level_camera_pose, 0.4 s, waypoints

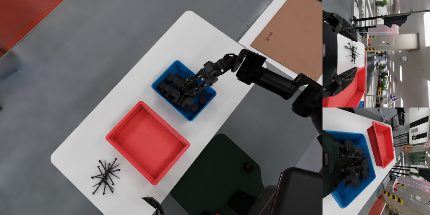R 108 991 321, -74 58 -35, -43 -1 90, 25. L -143 929 -204, -79 3 61, 61 1 79, 95. Camera 1098, -2 97 23, 100 2 0
R527748330426558465457499590025 L464732199421503561561501579095

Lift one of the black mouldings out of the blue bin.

R526748330426557465457499590021 L464732199421503561561501579091
